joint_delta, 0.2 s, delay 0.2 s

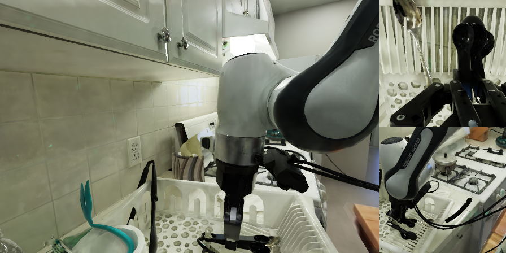R joints -109 -12 135 -142 16 154 2, 452 201 93, 6 2 -100, -21 98 1, 21. Camera 366 525 373, 46 -87 -16, -89 -46 -4

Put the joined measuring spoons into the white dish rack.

R465448541526563514447479
